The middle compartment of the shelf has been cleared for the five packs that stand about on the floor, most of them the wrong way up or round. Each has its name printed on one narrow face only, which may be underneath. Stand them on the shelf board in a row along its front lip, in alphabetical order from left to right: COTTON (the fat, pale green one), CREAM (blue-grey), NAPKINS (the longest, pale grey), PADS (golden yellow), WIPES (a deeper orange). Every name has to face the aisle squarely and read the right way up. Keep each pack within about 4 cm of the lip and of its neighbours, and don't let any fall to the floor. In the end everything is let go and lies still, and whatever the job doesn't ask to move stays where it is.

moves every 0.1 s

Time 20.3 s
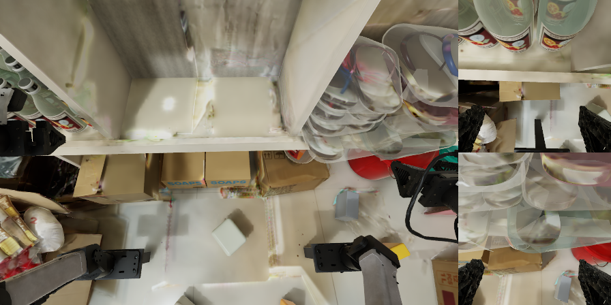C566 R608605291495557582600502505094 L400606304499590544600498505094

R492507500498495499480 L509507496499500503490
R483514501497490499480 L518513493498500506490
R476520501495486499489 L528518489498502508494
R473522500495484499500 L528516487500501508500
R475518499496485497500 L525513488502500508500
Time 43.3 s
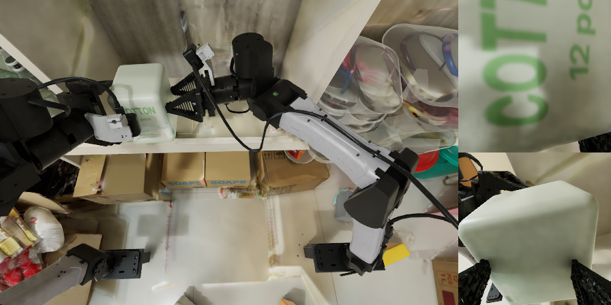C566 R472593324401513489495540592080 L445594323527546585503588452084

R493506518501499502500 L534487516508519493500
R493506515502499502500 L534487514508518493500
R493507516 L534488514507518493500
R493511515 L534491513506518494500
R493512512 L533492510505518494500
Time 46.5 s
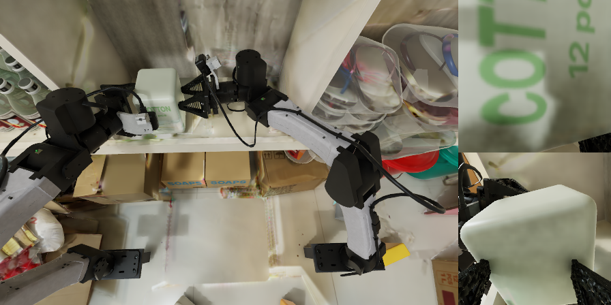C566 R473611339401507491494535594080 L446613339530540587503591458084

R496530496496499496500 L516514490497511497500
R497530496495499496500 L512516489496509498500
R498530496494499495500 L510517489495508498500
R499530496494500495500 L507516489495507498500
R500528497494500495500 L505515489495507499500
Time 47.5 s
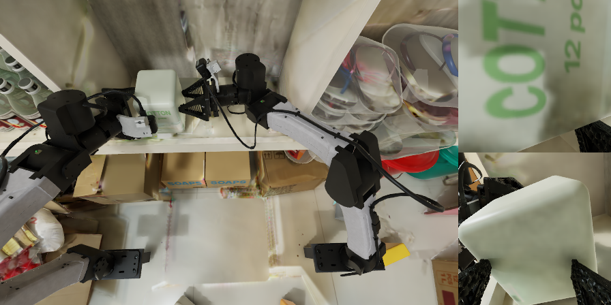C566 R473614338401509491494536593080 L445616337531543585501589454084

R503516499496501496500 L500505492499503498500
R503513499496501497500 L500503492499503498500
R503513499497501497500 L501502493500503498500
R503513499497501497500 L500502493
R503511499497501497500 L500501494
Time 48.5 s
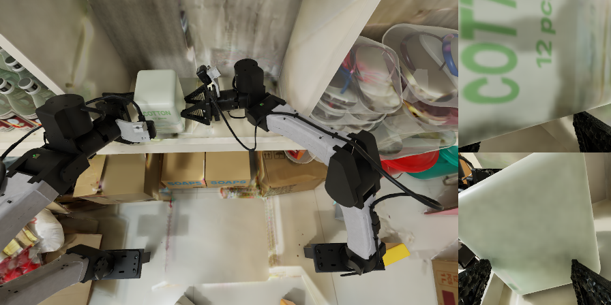C566 R473619338401512490496541591080 L445618335534544583501588452084

R501495500 L500497502
R501494500 L500497502
R501494500 L500497502
R501495500 L500498501
R501497501
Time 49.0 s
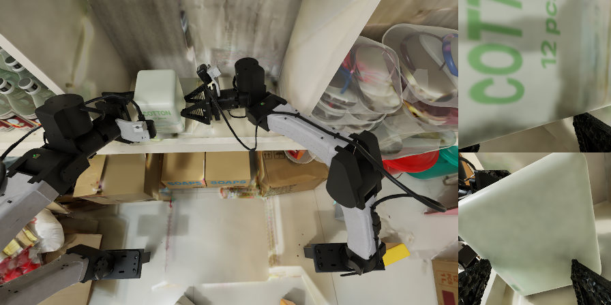C566 R474618337401512490496541591081 L445617335534543583501588453084

hold
hold
hold
L498499485497498501500
L496498470495497502500
L496499470495497502500
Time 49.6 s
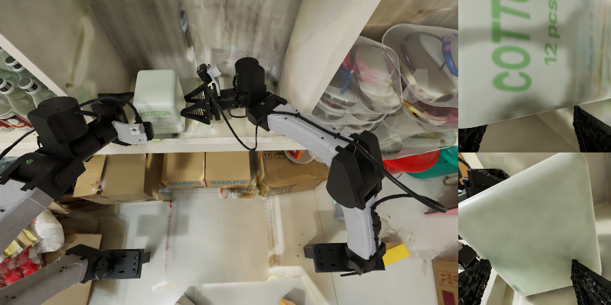C566 R474617337401512490496540591081 L445614332534541584501590456084

L496501465493496502500
L495507462491496502500
L495511462490495503500
L496511458489495503500
L497513457488495503500
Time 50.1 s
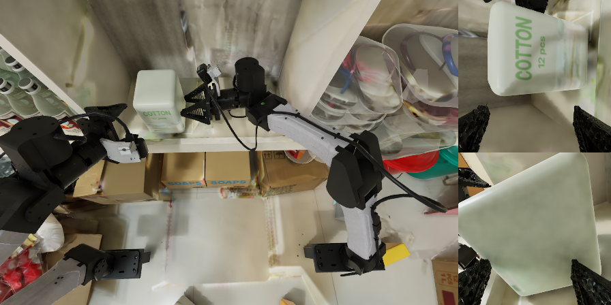C566 R474617337401512490496540591081 L446608317534541584502590455084

L497516456487495504500
L499525456486495505500
L501533458484495507500
L501538461483496508500
R497501501500500500490 L500543464483496509500
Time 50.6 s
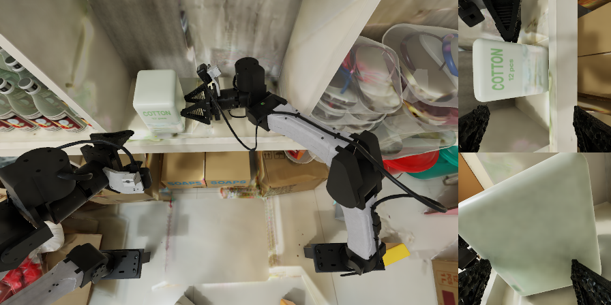C566 R474617337401512490496540591079 L451612301536550578498585447084

R495501502500500500490 L500544465483496510500
R494502504499500500494 L500543466484496510500
R491501504 L500542467485496511500
R488504504 L499542468486496512500
R486510503 L499542469487497512500
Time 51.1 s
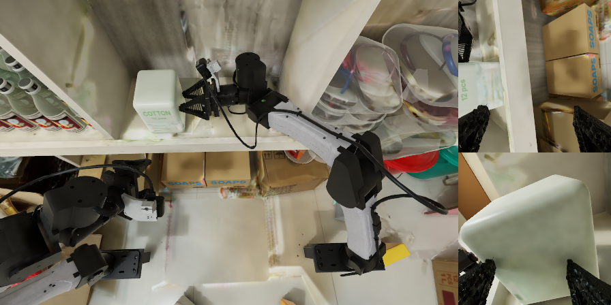C566 R473613338401510491495537593072 L457623289537563569490576436084

R484518501497500498500 L499542470487497512500
R482524499495500497500 L499543471488497513500
R481525499495500496500 L501542470488498513500
R484523500495500497500 L495533481492496512500
R484521500495500497500 L494532481493496512500
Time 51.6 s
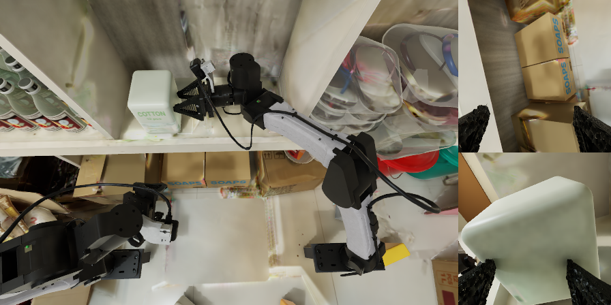C566 R470613337401510491495537593072 L463636276536574557481565427084

R484521499496500497500 L495533478493497513500
R482521499495500497500 L499537471492500514500
R484521499495500497500 L495530480494498513500
R484522499495500497500 L492529481494497513500
R483522499495500497500 L493531478495498513500
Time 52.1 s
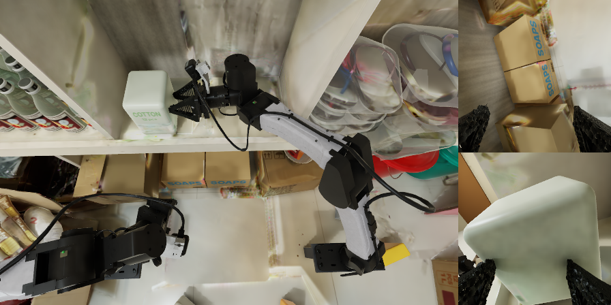C566 R467613336401510492496536593072 L467646268531582548474556421084

R481522499495500497500 L496535471494500515500
R483522499495500497500 L492530478496499514500
R483523498495500497500 L491528480496498514500
R483523498495500497500 L492528477496499513500
R481522498495500497500 L494533470495501515500
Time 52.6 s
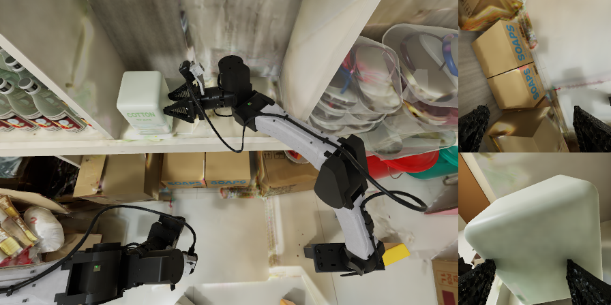C566 R463613335401510492496536593072 L471656256525588540465547419084

R483522499495499497500 L492528477496500513500
R484522498495499497500 L493527476496499512500
R484523498494499497500 L495528473496499511500
R483523498494500497500 L497532466495501513500
R484523498495500497500 L495525475496500511500
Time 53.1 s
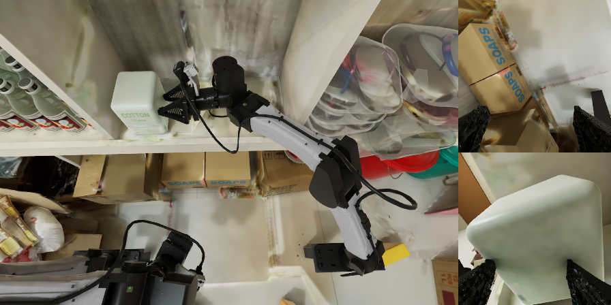C566 R460613334401510491496536593072 L472667244516593534457537418084

R485523497495500497500 L495524475496499510500
R485522498495499498500 L496522474497499509500
R485521498495499498500 L496525471497501511500
R485521499495499498500 L496521475498500510500
R488522498495499497500 L497516479499500508500
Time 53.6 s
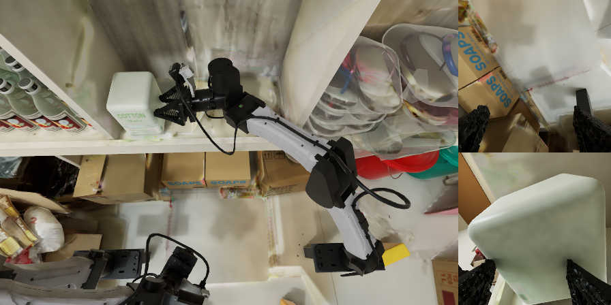C566 R457613334401510491495535593072 L472676235509595529452530417084

R489521499495499497500 L498511482500501507500
R491522499495500497500 L497508485500501507500
R491521500495500498500 L496507488501501507500
R491522500495500498500 L495506491501501507500
R491522500495500498500 L494506492502501507500
